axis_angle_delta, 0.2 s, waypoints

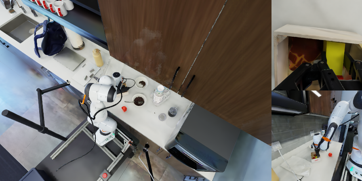R 367 230 44, 0 0 -100, -93 38 0, 30. Camera -59 -449 1602, 32 32 -89, 71 -70 0

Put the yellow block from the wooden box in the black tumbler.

position: -0.3 -0.4 5.7; rotation: 0.23 0.94 -0.26 0.8; gripper: 0.0
